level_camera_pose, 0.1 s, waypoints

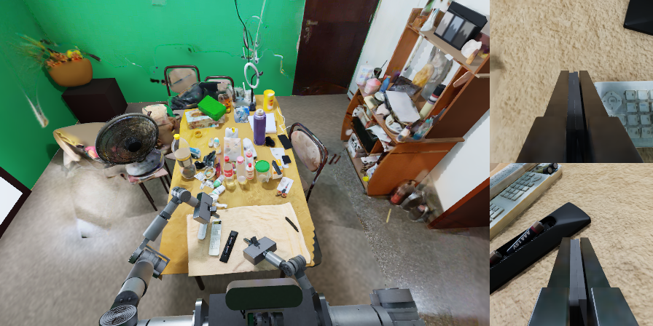R -20 1205 497, -63 46 63, 77 26 58, 0. L -180 1183 630, 57 82 0, -3 2 -100, 0. Camera 1266, -2 75 66, 100 2 0
R495801374437546563577526558000 L455796407557582500497502400000

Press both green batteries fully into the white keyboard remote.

R469799367429549550564515576000 L455796407557582499497501400000
